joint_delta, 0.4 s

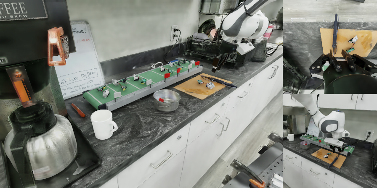R joints -42 17 22 -123 3 150 -36, 584 -198 81, 22 4 -97, -18 98 0, 46. Camera 46 625 425, 75 -45 -49, -52 -86 -1

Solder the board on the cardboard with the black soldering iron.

R476497505448513545472499
